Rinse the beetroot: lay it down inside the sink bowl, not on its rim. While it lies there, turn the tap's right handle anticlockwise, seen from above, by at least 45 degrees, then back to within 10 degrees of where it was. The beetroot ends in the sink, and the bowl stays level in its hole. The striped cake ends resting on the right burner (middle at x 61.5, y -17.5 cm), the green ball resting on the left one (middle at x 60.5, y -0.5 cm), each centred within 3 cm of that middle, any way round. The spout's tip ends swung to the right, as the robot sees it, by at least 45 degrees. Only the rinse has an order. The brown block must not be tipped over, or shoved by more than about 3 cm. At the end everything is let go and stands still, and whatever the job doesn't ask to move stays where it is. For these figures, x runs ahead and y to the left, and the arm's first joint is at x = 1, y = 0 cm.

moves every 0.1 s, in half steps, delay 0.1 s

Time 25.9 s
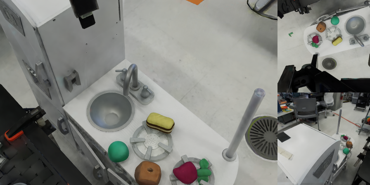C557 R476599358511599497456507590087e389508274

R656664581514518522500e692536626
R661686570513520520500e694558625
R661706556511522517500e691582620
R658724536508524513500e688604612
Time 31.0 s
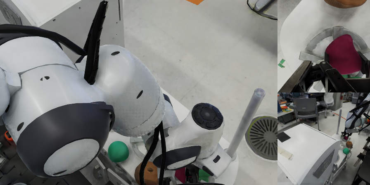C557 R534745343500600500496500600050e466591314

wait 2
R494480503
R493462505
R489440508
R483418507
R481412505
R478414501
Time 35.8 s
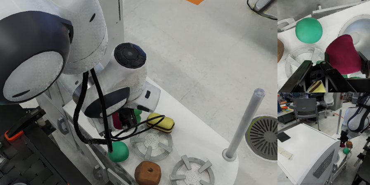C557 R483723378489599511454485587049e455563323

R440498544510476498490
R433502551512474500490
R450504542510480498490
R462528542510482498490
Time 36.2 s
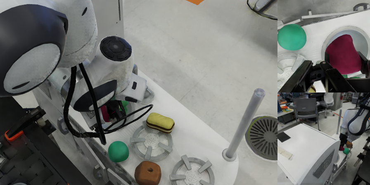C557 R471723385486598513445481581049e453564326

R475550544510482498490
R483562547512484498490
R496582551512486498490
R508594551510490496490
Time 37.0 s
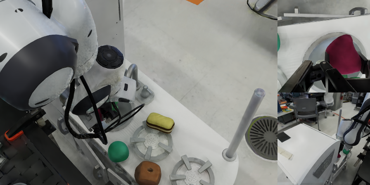C557 R467739393483598514438478575049e453580330

R518576540506494497490
R515566534506494497490
R515554530504494497490
R514544526
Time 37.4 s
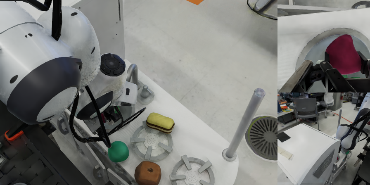C557 R468749397484597516437477574049e453591332

R514536522
R513532518
R510528515
R510528513
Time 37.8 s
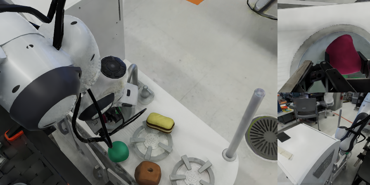C557 R468754399484597516437477574048e452596332

R508528513
R508524511
R508518511
R509512509
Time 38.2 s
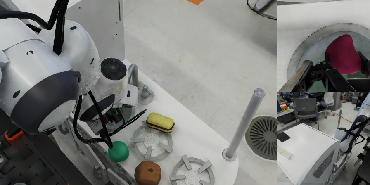C557 R468757400484597516437477574048e451600332

R509508507502496500522
R509506505502496500522
R509506503502496500522
R507504503502498500515
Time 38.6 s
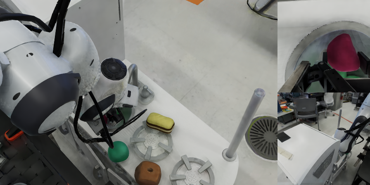C557 R469757400484597517436477574059e451601333

R504504501500498500507
hold
hold
hold
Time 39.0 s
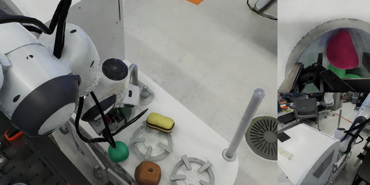C557 R469758401484597517435477573070e451602332

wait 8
R503472495
R507446491
R517406479501492496495
R525370466503482493495
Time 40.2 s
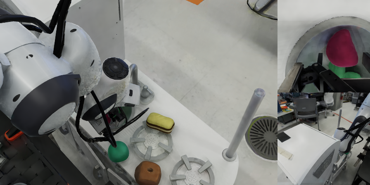C557 R470756401485597517435477572070e451599332

R529356455504468489488
R532354444506458485492
R527368443507450481487
R524382444509446480493
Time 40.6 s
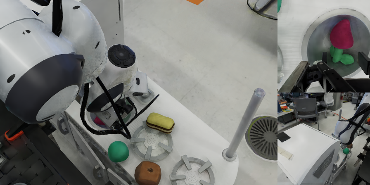C557 R478738397487598517422480560055e455584329

R525402454509446480489
R527416463509446480495
R530430475511444480492
R534440485511444480500
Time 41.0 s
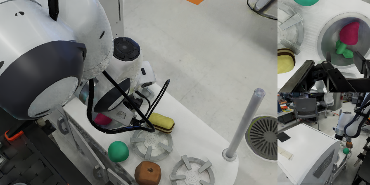C557 R483729392491598516409485540044e457573324

R538452494513444480494
R542460499513444480500
R543468505515444479495
R546474511515444479500
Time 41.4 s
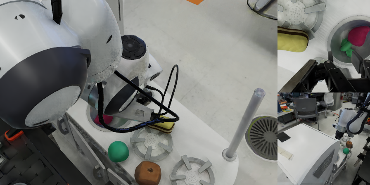C557 R490724390495598518401493513037e460570320

R548478521515446477500
R547482529515446477500
R541490540515444479500
R536496549515444479500
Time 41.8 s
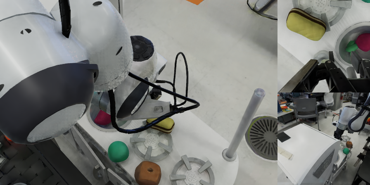C557 R498721390500598520401502486035e462570316

R531504556517444479495
R528510560515446479495
R520512564515450481500
R516512564516456483500
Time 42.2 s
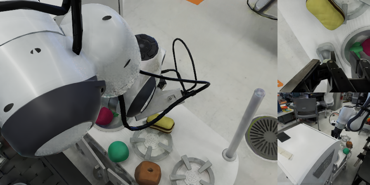C557 R502721395502597525409512460030e464574314

R511510559514462486500
R509506547513472490500
R509504541511476490500
R508502537509478493500
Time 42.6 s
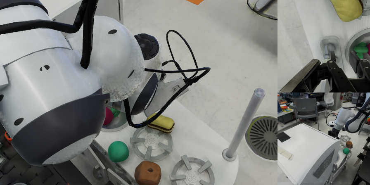C557 R503723401503596529418519446030e465580314

R508502535509480493500
R506502536509480493500
R505502534507480493500
R505502530507484493500
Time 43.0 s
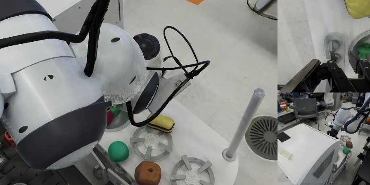C557 R504724405503595531424522439030e466583314

R504500524505488495500
R503498518506492497500
R502496516506494497500
R500494514506496497500
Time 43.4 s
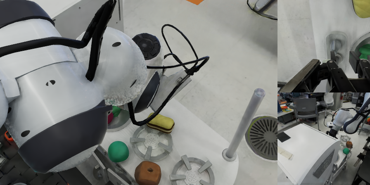C557 R505724406503595532427524436030e466585314

R500494512504496497500
R500496510
R499498508
R499500504
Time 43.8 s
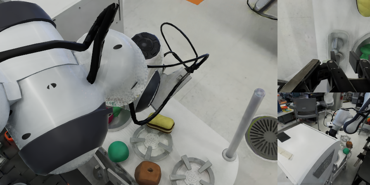C557 R505724408504594533429526434030e466585314

hold
hold
hold
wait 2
R509520503
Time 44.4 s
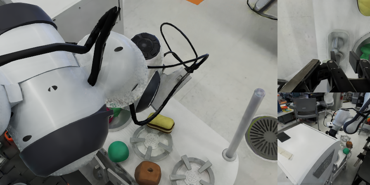C557 R504724408504594533429526434030e466586314

R517542505502502500500
R526570508
R528592512502502502500
R522576511
